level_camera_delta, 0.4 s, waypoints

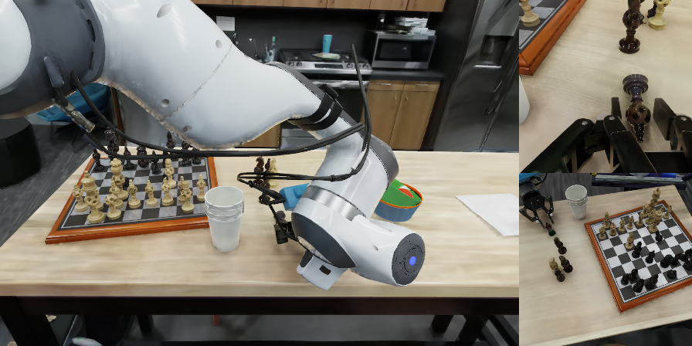R 76 455 573, -37 47 80, 91 3 41, 37. Camera 481, 1 49 87, 100 -3 0

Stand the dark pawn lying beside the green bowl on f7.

R504505504502501498501
